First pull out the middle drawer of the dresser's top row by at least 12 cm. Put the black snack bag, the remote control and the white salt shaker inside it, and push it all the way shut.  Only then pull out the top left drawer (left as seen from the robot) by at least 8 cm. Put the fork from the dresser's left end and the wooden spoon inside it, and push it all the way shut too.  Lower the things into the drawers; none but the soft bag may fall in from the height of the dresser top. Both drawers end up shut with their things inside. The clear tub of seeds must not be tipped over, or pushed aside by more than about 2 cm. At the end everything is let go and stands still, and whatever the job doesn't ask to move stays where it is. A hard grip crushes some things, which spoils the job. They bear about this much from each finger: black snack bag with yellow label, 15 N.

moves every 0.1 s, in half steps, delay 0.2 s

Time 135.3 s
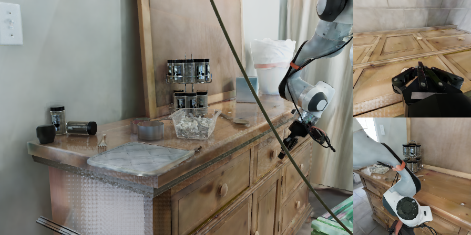C511 R610610594454588507443476421000e635464515

R419458295467504532500
R413456302471504535500
R415454306473502536500
R414454310476502537500
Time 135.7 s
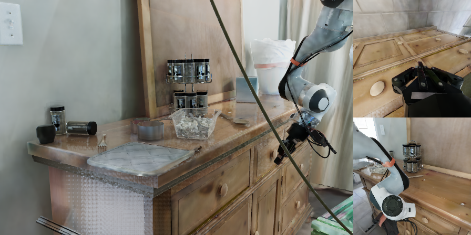C511 R598608568444583493445457428000e635456510

R413456317478504538500
R409458323483508539500
R400468335492514540534
R393476344499520541534
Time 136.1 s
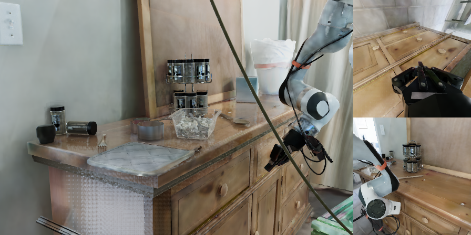C511 R581606544430570485452439437000e637453508

R385488358505526541540
R382500370510530543540
R394510403511526534540
R408516434511520528540
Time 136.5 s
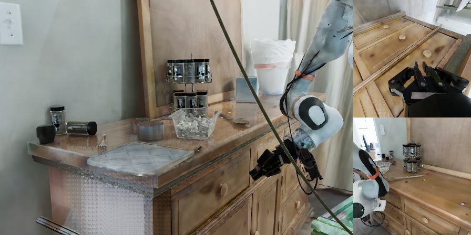C511 R562604522417556492457429444025e638456510

R422520470509514518540
R428520491509510514531
R430522503507504508522
R429524504507502506514
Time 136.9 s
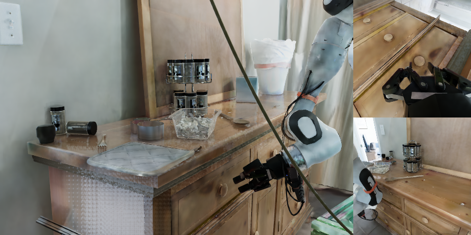C511 R547608511411546502460425447060e639467516

R449516502506500504505
R472506500505498502500
R493500498505498502500
R506494500
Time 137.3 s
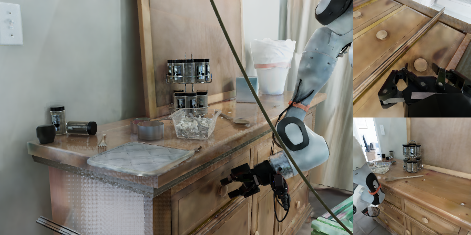C511 R537612512410544504461424447079e634474519

R510492498
R511492496
R511492496504500500460
R509492496504500500460
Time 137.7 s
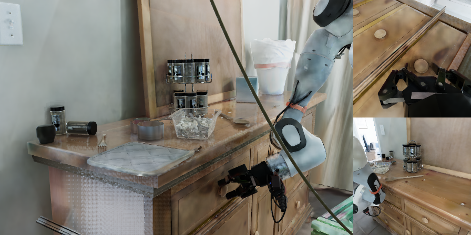C511 R536613512410543504462425447079e633475520

R507492497503502501460
R506492500501502502460
R504492500501502502460
R503496503500500500460
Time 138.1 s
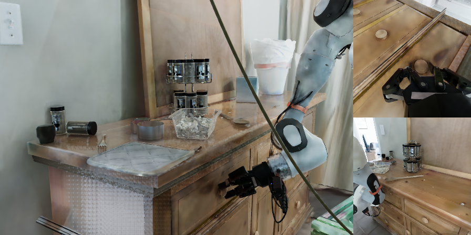C511 R537613512410543504462425445052e633475520

R502496506502500499460
R502496506502500499460
R502496506502500499460
R502496506
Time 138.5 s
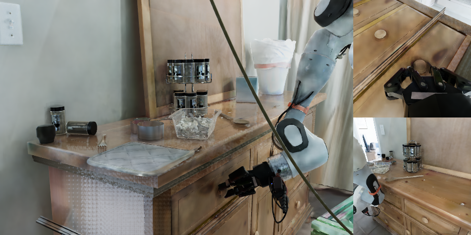C511 R537612511410543504462425446046e634475520

R502496506
R502496506
R502496506
R502496506
R502496506
R538498481497492493490
R573498457492484486490
R611498427488474479490
R640498408482466475490
R650498400480462471490
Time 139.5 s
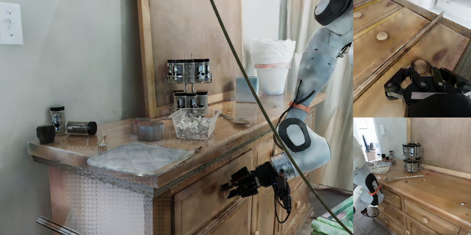C511 R540612509410544501462425445046e634473519

R652498399480464469490
R624498420484472474490
R593498441486478480490
R566498460488484485490
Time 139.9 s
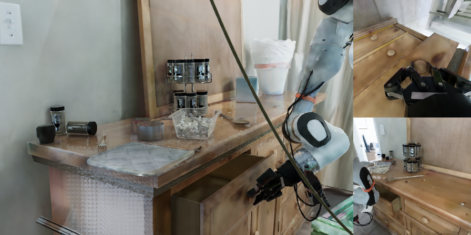C511 R560612495417554483463426444046e635464515

R549498472491488486490
R532498483492490490490
R521498492493494492490
R514498497495494493490
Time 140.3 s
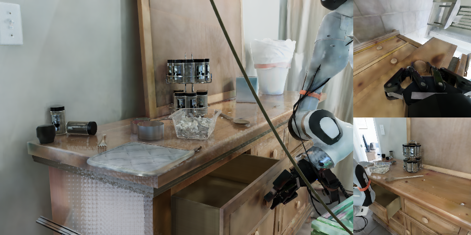C511 R569612488422558476463426444046e636460513

R510498498495496493490
R510498498495496493490
R510498498495496493490
R508498499496496495490
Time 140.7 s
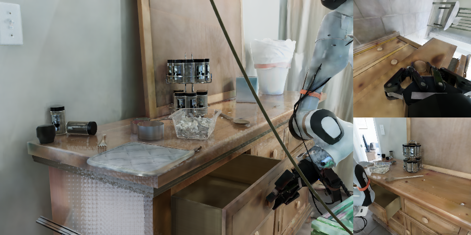C511 R570612488423558475463426444046e636460513

R508498499496498495490
R508498499496498495490
R508498499496498495490
R508498499496498495490
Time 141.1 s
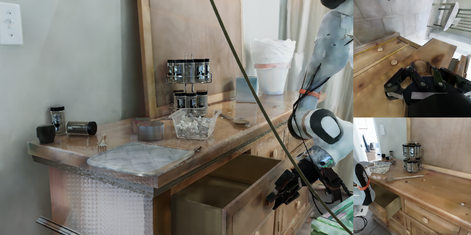C511 R570612488423558474463426444046e636459513

R508498499496498495490
R508498499496498495490
R511496500496498495530
R511496500496498495530
R511496500496498495530
R507498495495498498522
R529474502494496496513
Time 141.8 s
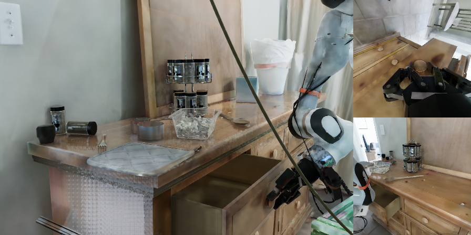C511 R571612489424559474462426444058e636458512

R554448512493494494500
R562408532497488482500
R557372547499482470500
R527348548501474459500
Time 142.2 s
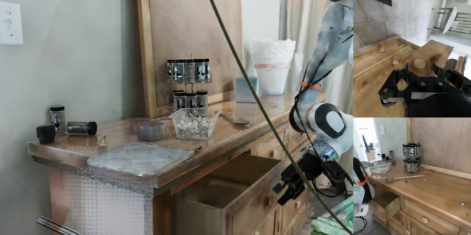C511 R576608490427561471461427444076e635452507

R499338541503468452500
R468334534503466445500
R449334528503466441500
R426338531504478443500
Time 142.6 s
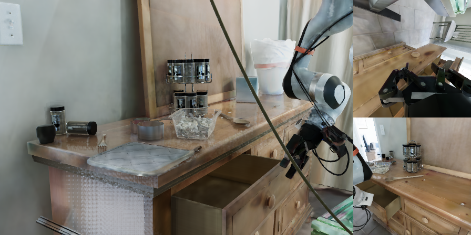C511 R583589499444574462455435439076e630432485

R407344538503488447500
R386354544502502454500
R371364549499508460500
R360372549498512462500
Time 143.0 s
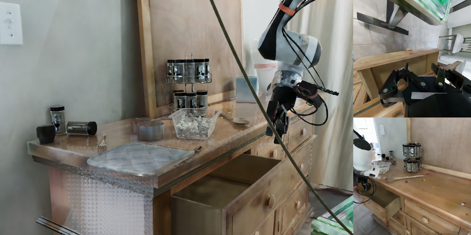C511 R573565504473587459446451432076e623421457

R355378551497514465500
R341390544499518468500
R328402536501520470500
R309432515508522477500
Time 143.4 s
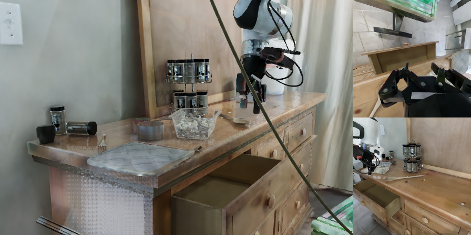C511 R556544511490593465432468434076e622420450

R296458499513526484500
R291494473521528492492
R289520459526530501492
R289542446533530507490
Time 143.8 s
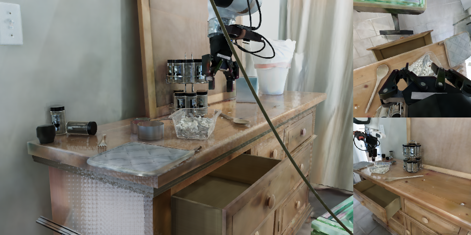C511 R532530512499597476420485442074e618421454

R291552436536530510495
R294558431537530514491
R292560428535532514500
R290562428535532514492
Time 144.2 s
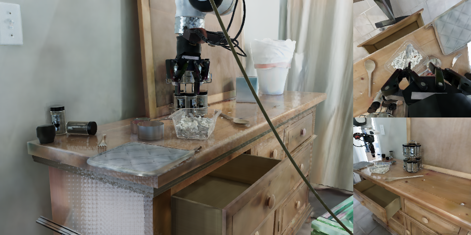C511 R506532504496600500412497453062e610424458

R290566433535532514500
R288572433535532512492
R291578435536532510495
R308578441534532506493
